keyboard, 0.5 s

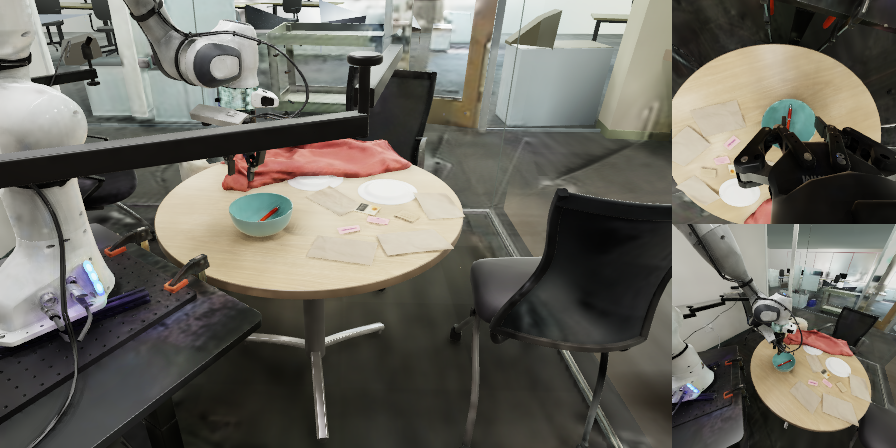R -234 446 1046, -7 100 -4, -89 -5 45, 54. Camera 632, 0 49 87, 100 0 0

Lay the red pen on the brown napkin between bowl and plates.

> d15 f37 w22 i1 l2 x8
